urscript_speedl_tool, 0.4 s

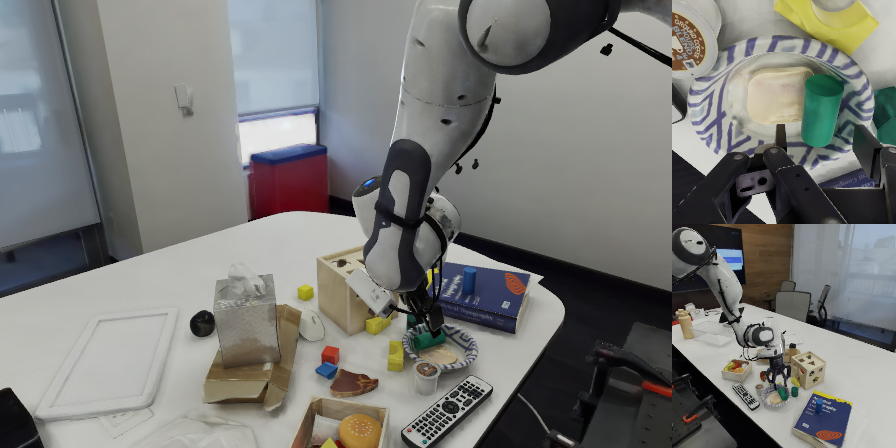R 174 533 786, 35 92 15, -39 0 92, 52. Camera 599, -1 36 93, 100 2 0

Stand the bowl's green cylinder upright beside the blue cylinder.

speedl(in_tool([0.009, -0.006, 0.025, 0.00, 0.00, 0.00]), a=5)
rq_move(102)
